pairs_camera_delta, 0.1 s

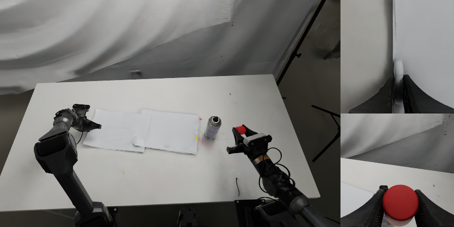R 262 62 792, -28 -68 68, 96 -25 14, 32. L -402 70 1048, 5 25 97, 99 9 -8, 8. Camera 943, -1 -54 -84

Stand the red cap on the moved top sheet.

R: position x=-31 y=-13 z=-2 rotation rx=+1.4 ry=-3.4 rz=-3.6 grip=-32 | L: position x=+0 y=-1 z=+1 rotation rx=-0.3 ry=-0.2 rz=+0.5 grip=-8
